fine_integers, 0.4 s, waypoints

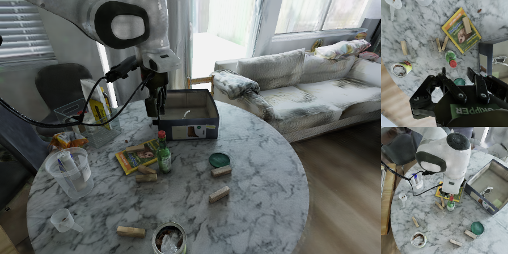R 592 -145 239, -1 1 -100, 89 46 -1, 54. Camera 222 -526 570, 67 47 -58, 58 -82 1
59246,-14476,23856,-16242,-26774,-3,5436

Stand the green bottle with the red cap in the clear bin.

59511,-14627,15808,-16292,-26837,-27,5415
